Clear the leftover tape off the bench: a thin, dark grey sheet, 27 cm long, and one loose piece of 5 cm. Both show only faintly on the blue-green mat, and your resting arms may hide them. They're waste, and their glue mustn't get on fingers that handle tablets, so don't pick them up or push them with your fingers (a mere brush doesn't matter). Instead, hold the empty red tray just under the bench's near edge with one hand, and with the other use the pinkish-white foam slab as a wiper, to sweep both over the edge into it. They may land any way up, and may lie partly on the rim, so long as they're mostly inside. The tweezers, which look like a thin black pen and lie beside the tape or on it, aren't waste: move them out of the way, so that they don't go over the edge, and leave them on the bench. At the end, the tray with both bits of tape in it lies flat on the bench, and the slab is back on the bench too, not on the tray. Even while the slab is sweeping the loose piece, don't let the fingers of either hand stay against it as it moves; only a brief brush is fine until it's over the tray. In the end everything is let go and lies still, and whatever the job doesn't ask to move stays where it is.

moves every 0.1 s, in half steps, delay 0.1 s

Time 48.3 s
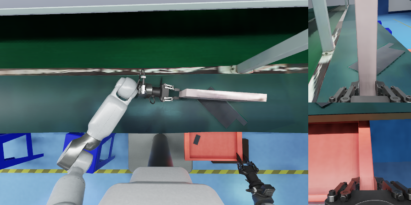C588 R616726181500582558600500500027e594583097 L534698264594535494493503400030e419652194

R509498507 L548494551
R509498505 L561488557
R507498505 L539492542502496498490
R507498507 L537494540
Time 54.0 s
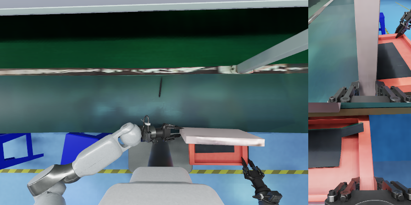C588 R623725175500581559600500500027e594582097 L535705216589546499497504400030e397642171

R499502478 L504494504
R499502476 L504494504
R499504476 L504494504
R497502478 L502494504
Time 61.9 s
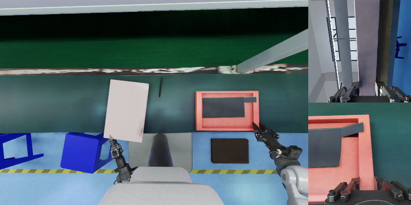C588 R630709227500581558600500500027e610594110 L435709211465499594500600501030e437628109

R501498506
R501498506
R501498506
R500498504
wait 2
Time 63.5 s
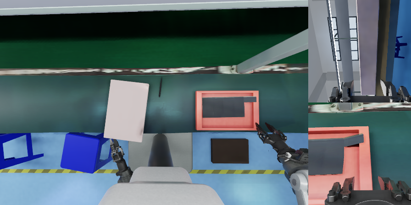C588 R630697227500581558600500500048e608587107 L436709205465499594500600501055e439627107

R500466486e499458494 L508502483
R501472490e504460498 L506500485
R501480490 L507500489
R499484492 L507502491
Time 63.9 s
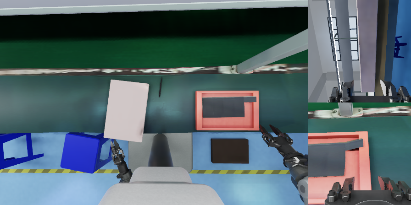C588 R630690226500581558600500500048e608581105 L437709203465499594500600501055e440626107

R499486492 L505502491
R499488492e504474500 L505500491
R499488492e504470502 L505500491
R499488492 L505500491
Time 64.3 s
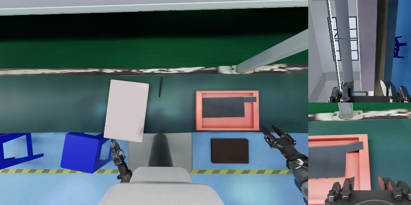C588 R630687225500581558600500500048e607578105 L438709201465499594500600501055e440626106

R501492494 L505502493
R499498494 L504502496
R499502494
R499502494
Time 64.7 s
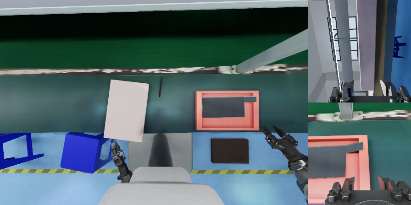C588 R630686225500582558600500500048e608576105 L438709201465499594500600501055e440626106

R499502494
R499502494
hold
hold
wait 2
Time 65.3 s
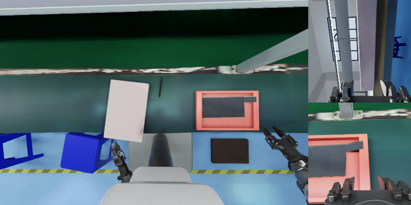C588 R630686224500582557600500500048e607575105 L438709200465499594500600501055e440626106

hold
hold
hold
hold
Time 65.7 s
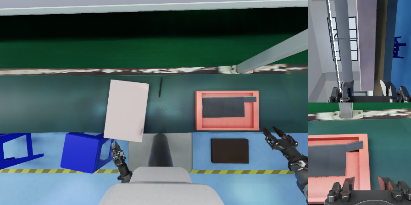C588 R630686224500582557600500500048e607575105 L438709200465499594500600501055e440626106

hold
hold
hold
hold
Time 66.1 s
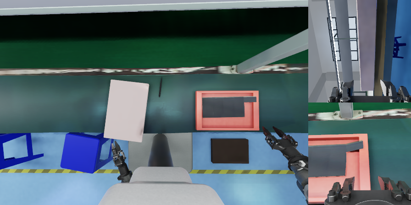C588 R630686224500582557600500500048e607575105 L438709200465499594500600501055e440626106

hold
hold
hold
hold
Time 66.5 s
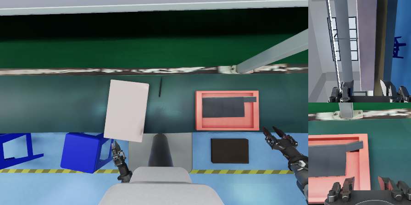C588 R630686224500582557600500500048e607575105 L438709200465499594500600501055e440626106

done
